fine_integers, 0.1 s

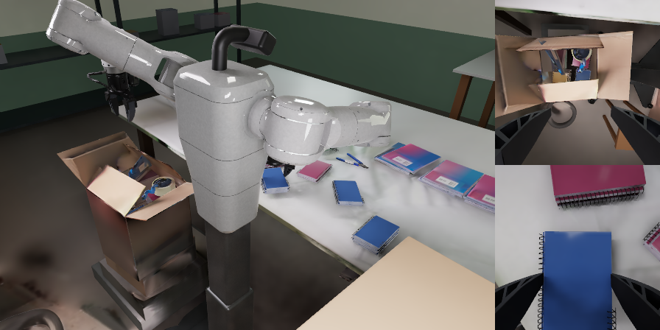R 301 129 41, 15 22 -97, 83 -55 0, 81. L -21 587 230, -2 0 -100, 10 -99 0, 90. Camera -534 -645 779, 58 63 -52, 74 -68 0
30135,12937,4060,-26409,-14221,-3545,8063,-2090,58702,23017,-31362,-1573,261,8980

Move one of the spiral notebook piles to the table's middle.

30023,12969,2901,-26406,-14238,-3510,3976,-2106,58715,23011,-31372,-1578,268,8980
